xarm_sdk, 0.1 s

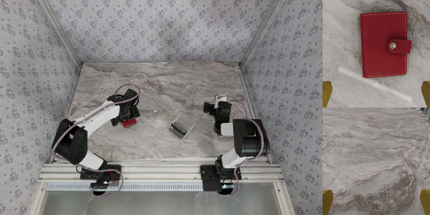R 377 -325 59, 88 -12 -47, -10 -99 6, 93. L 268 193 82, 24 12 -96, 42 -91 -1, 93. Camera -167 -1 955, 50 0 -87, 0 -100 0
right.set_servo_cartesian([376.6, -325.1, 58.6, 172.1, -61.9, 1.0])
right.set_gripper_position(850)
left.set_servo_cartesian([268.3, 193.0, 82.5, -179.7, -15.5, 25.0])
left.set_gripper_position(850)

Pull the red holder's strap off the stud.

right.set_servo_cartesian([376.6, -325.1, 58.7, 172.1, -61.9, 1.0])
left.set_servo_cartesian([271.2, 187.4, 54.1, -180.2, -15.8, 25.2])
